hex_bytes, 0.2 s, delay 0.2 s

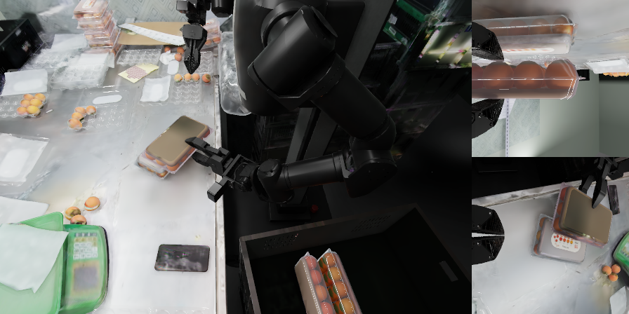R -179 529 858, -16 80 -58, -96 0 27, 0. L -167 634 552, -85 2 52, -2 -100 1, 51. Camera 756, 0 78 62, 100 0 0

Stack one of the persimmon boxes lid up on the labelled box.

800800800800800800FFF7F08008028037F7804E36
